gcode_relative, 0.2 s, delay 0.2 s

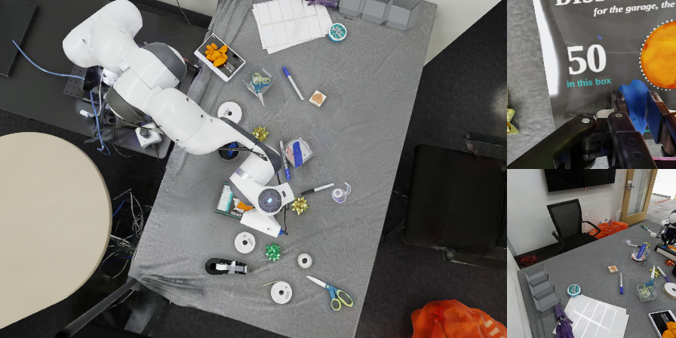R 631 -334 69, -1 1 -100, -99 10 1, 21. Camera 601 -371 1312, -4 12 -99, 96 30 0

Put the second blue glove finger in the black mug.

G91 G1 X-21.9 Y17.0 Z31.9 A0.0 B-0.1 C0.0 S0.0
